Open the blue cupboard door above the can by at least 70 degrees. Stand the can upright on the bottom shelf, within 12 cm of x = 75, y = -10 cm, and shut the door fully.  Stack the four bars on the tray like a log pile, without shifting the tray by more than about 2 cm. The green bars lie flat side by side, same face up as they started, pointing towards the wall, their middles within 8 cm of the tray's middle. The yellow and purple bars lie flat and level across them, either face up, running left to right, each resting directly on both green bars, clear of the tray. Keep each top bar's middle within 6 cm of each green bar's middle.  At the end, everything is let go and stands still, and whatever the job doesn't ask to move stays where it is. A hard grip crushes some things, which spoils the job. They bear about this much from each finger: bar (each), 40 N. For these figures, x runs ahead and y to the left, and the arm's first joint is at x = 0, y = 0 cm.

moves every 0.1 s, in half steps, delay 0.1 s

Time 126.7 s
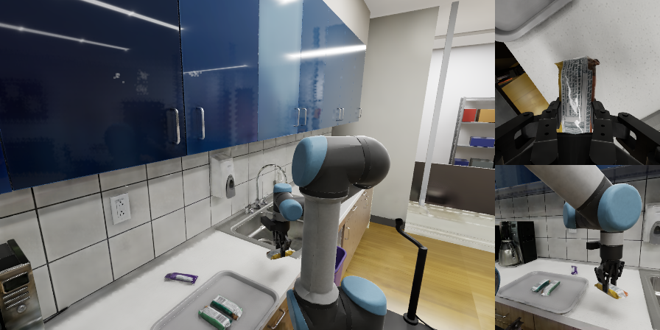C513 R536654496500600500461500592031

R500508500
R500508500
R501508498
R500508497
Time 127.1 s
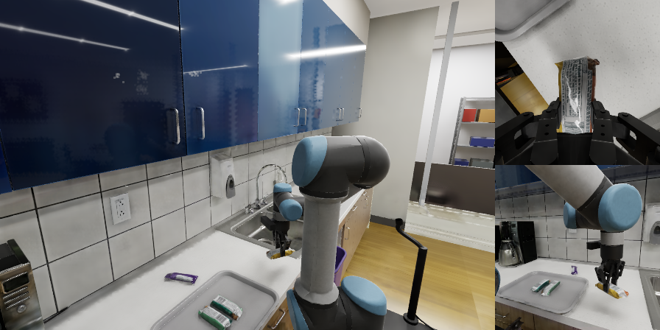C513 R536654496500600500461499592031

R501506496
R501504496
hold
hold
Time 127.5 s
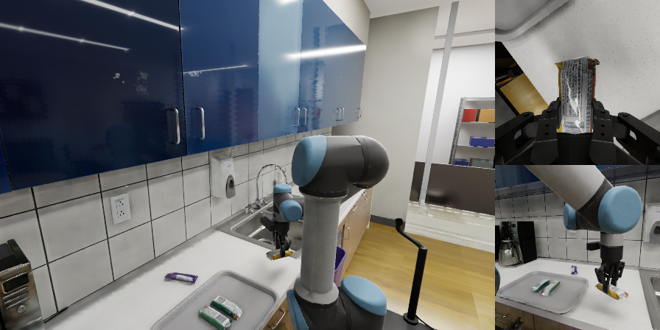C513 R536655496500600500461500592031

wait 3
R489500495500498500490
R455502477500490500490
R406506449500480500490
R355512410500468500490
R311518366500456500490
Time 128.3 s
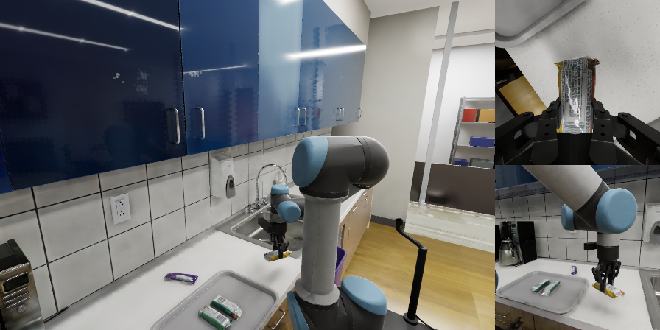C513 R531656493500600500458500591031

R283524322500448500490
R327520351500456500490
R328522322500452500490
R337522299500450500490
